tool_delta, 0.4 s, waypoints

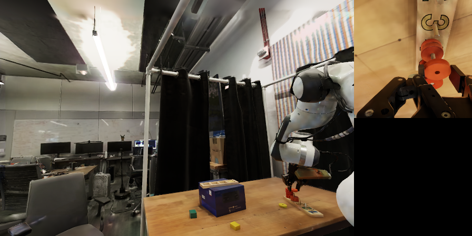R 651 313 866, 5 91 41, -99 0 13, 36. Camera 392, 1 -14 99, 100 4 0

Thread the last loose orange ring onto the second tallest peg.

R499498510500499500464
